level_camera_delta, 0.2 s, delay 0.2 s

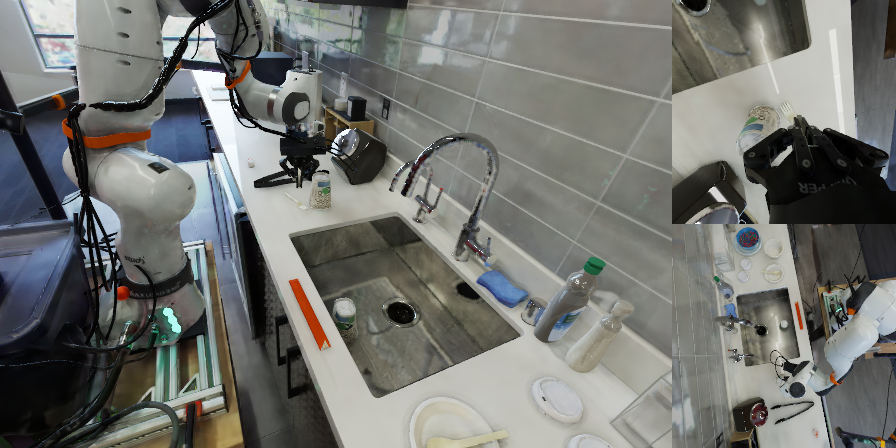R -90 523 976, -1 100 -1, -99 -1 -10, 9. Camera 803, 3 57 82, 100 -6 0

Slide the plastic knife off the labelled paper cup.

R441531493501499499492
